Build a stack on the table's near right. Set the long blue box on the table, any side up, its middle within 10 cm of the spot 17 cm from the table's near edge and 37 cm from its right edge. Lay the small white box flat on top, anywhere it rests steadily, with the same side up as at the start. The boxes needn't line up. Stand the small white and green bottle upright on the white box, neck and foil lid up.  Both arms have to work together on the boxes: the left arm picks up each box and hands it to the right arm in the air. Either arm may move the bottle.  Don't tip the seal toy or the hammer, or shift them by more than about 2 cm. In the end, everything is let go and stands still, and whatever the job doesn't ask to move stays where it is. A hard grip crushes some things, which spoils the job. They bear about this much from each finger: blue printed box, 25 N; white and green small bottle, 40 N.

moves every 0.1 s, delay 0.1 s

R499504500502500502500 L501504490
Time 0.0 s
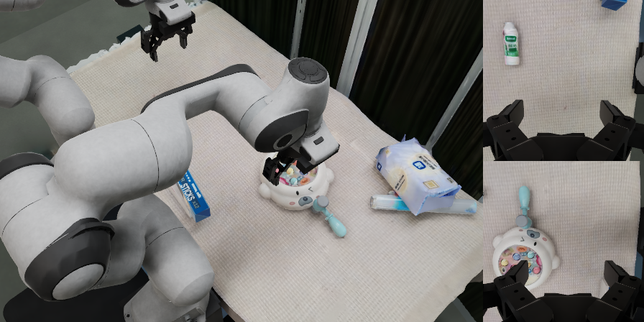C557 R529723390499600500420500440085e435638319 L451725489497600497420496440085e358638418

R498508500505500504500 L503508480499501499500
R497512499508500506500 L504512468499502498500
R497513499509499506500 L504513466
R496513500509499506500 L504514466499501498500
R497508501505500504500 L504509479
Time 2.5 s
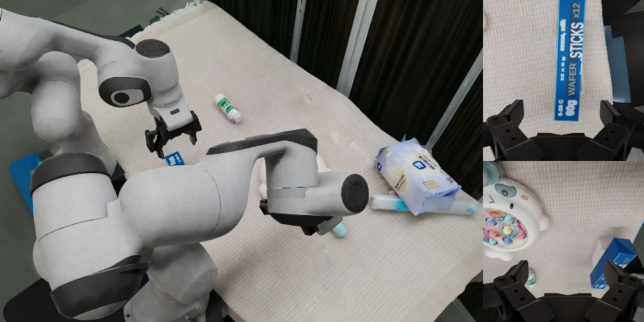C557 R523744389465582545420500439085e449635314 L458754424506599489413499450085e346642424

L503511490
L501507494e507497495
L501507496e507497494
L501508498
L502509498
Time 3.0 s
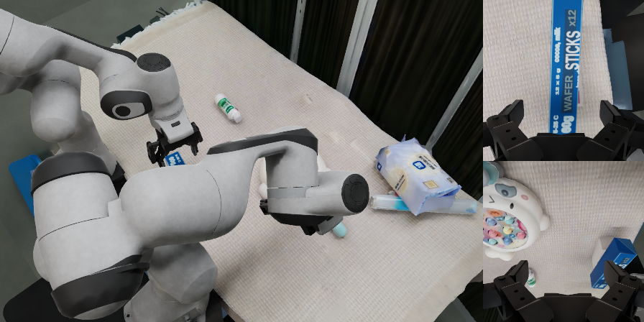C557 R523744389465582545420500439085e450635315 L459758421506599488413500450085e351640425

L502509497
L501507497
Re499498505 L501507497
Re498498505 L501507498
L501505498
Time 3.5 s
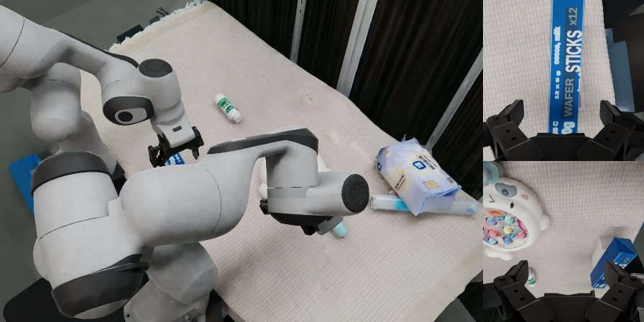C557 R523744389465582545420500439085e450635315 L459762421506599488413500450085e355638425

L500502499e501501496
Le498502495
hold
hold
hold
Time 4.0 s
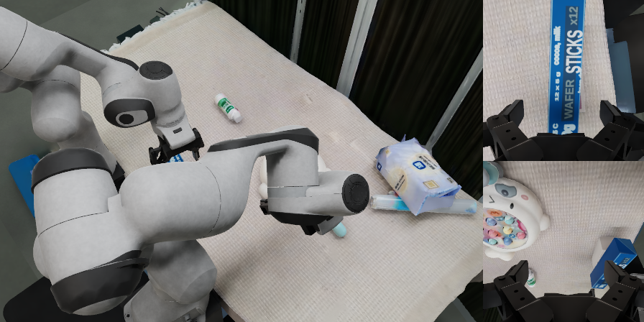C557 R523744389465582545420500439085e449635316 L460763420506599488413500450085e357637424

hold
L500507498500502500500
L500515497
L500522497500501500500
L500521498
L501516498
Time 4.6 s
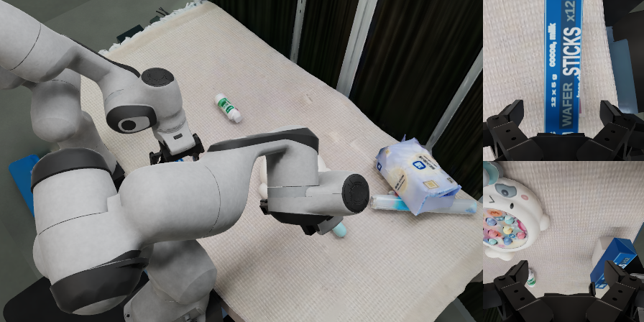C557 R523744389465582545420500439085e449635316 L459769419506599488412499452085e365634425

L501512498500501499500
L500510499
L500509500
L500509500
L501509500
